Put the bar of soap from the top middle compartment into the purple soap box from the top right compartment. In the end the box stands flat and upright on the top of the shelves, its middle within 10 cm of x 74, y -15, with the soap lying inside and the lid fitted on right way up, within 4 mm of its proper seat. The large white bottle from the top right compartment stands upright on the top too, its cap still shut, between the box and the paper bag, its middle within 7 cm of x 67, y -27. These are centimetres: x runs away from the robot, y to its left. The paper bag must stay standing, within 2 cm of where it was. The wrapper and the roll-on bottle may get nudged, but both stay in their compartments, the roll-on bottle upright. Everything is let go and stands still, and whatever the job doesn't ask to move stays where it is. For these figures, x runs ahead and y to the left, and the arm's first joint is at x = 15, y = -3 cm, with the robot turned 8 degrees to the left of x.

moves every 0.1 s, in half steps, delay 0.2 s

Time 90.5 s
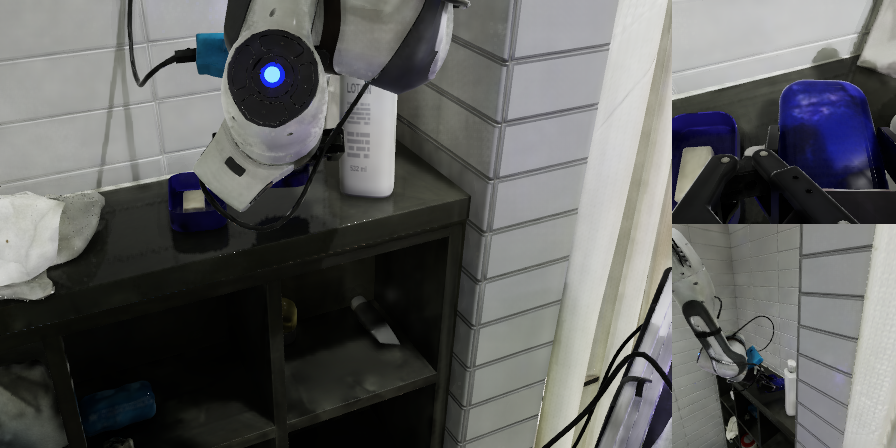C530 R482594457494558581600500507071e524457365

hold
R477498499498498504490
R454496496495494507490
R424494495491490511490
R399492494487486516490
R411494496487488516490
R415498498488488514490
R425504500488490514490
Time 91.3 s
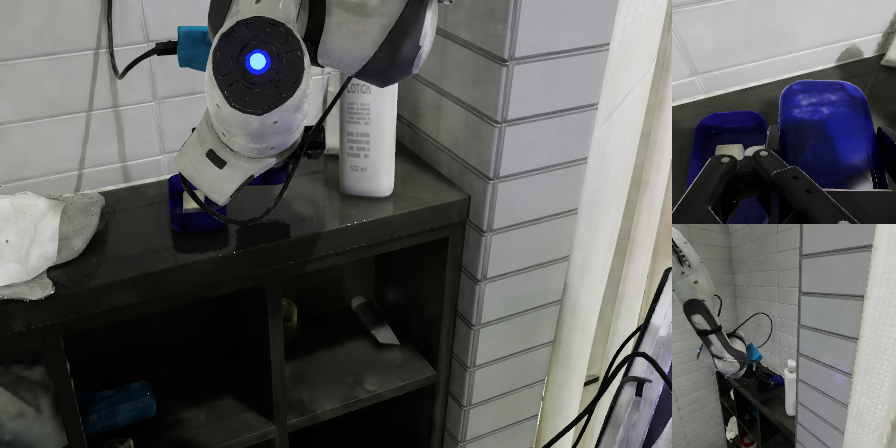C530 R474593455489560579599504510071e523458364

R428508501486490514490
R440510504488492513490
R452522506489494511490
R463530507492496510490
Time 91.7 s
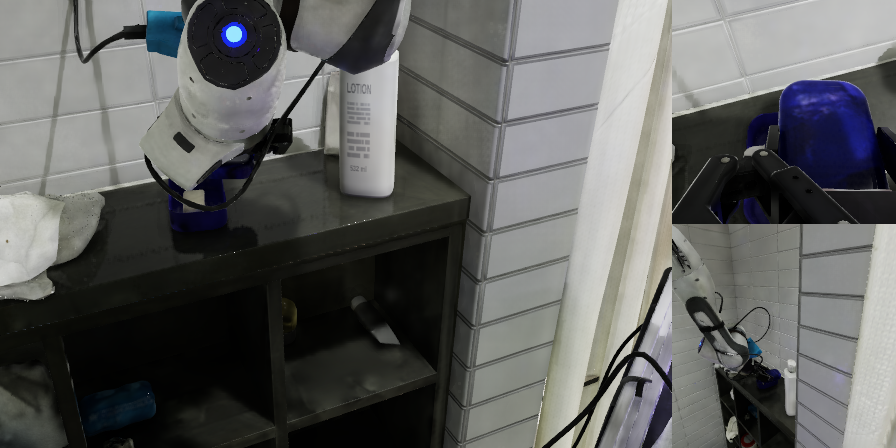C530 R465591454483563576598510515071e523458364

R469534507493496508490
R475530507493496508490
R479530509493496506490
R484530508493498506490
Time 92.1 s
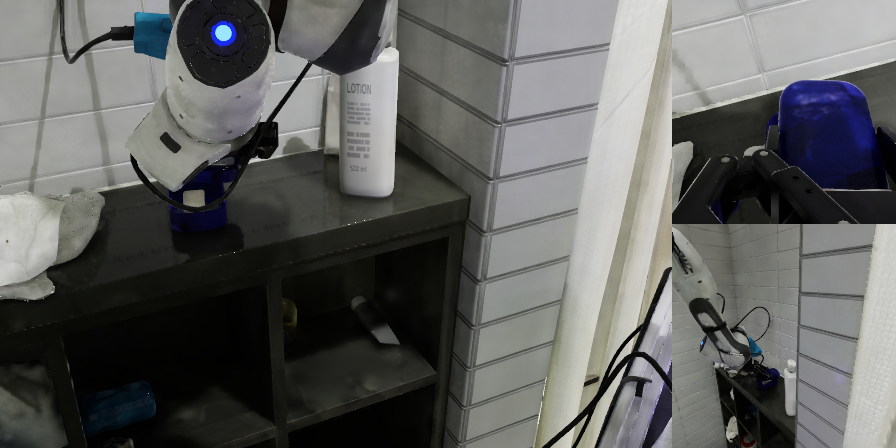C530 R461593454480564575598512516071e521460365

R484530508493498506490
R484532507495498507490
R484530507495498507490
R486524507495498507490
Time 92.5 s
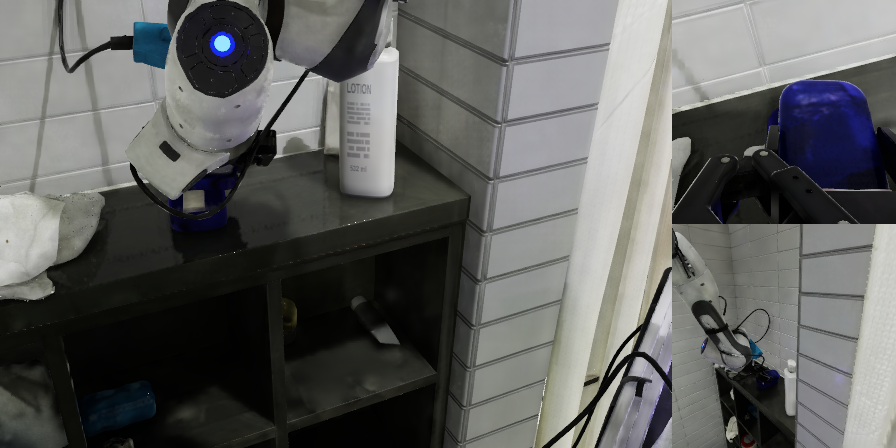C530 R460595454480564574598512516071e520461367

R485518509495498507490
R485512509495498507490
R485510509497498507490
R486510507495498507490
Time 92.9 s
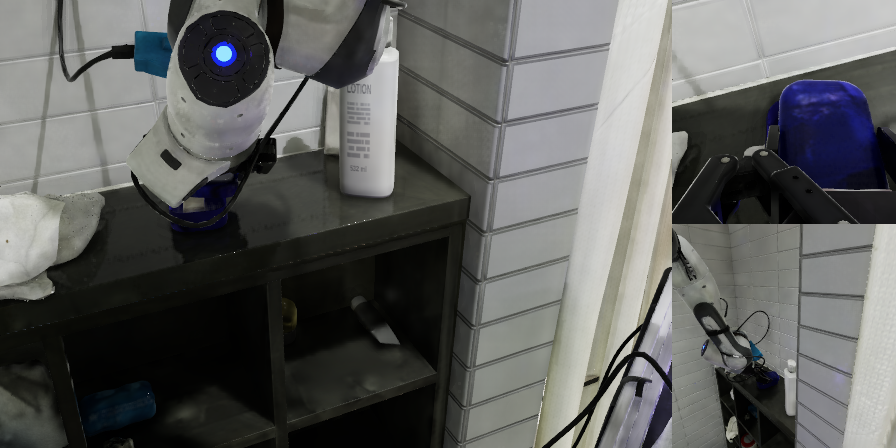C530 R460597454480564574598512517071e519462367

R489512506496498505490
R493510506
R495506502
R496502498
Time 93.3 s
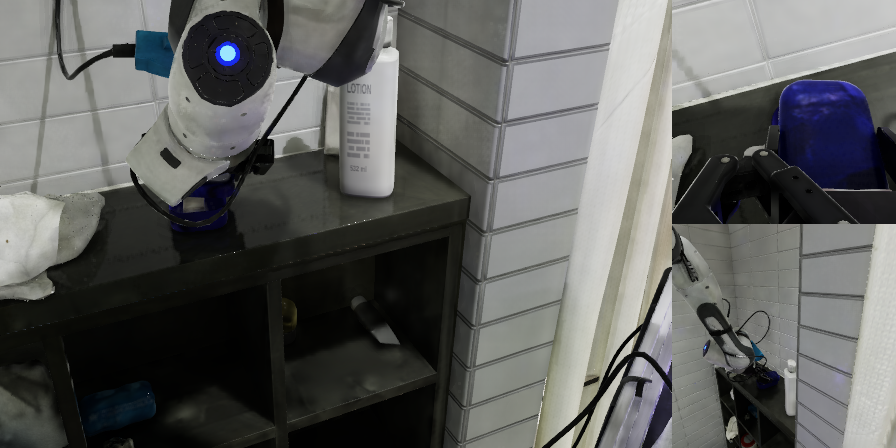C530 R459598455478565573598514517071e519463369

hold
hold
hold
hold
